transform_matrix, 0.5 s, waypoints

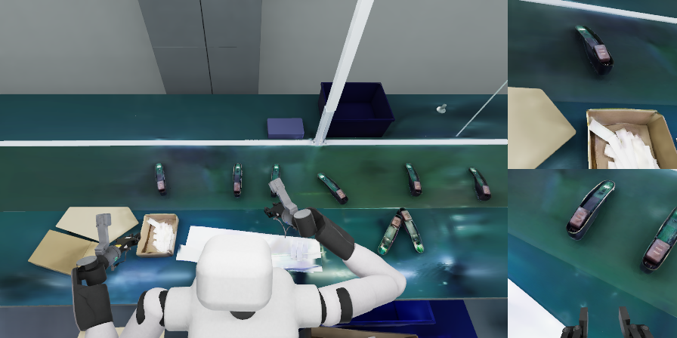R 412 -108 172, 57 36 -74, 48 -88 -6, 32. L 321 448 107, 70 -16 -70, -3 -98 20, 25. Camera -120 -10 1258, 55 -2 -83, -2 -100 2
right matrix: 0.668 0.478 0.570 0.412 0.316 -0.876 0.364 -0.108 0.674 -0.062 -0.736 0.172; gripper: 0.032
left matrix: 0.714 -0.033 0.699 0.321 0.116 -0.980 -0.165 0.448 0.690 0.199 -0.696 0.107; gripper: 0.025

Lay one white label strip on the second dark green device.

right matrix: 0.699 0.437 0.566 0.406 0.285 -0.896 0.340 -0.112 0.656 -0.076 -0.751 0.162
left matrix: 0.712 -0.036 0.701 0.319 0.111 -0.980 -0.163 0.448 0.693 0.194 -0.694 0.115; gripper: 0.026
